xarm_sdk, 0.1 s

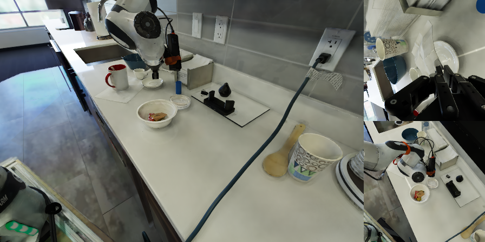R 646 62 115, 61 47 -64, -51 -39 -77, 7. Camera 71 -423 404, 67 40 -63, 51 -86 -1
arm.set_servo_cartesian([646.2, 61.5, 115.3, -130.0, 0.2, -52.4])
arm.set_gripper_position(69)

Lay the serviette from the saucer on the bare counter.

arm.set_servo_cartesian([644.0, 61.3, 117.4, -130.1, 0.2, -52.3])
arm.set_gripper_position(4)
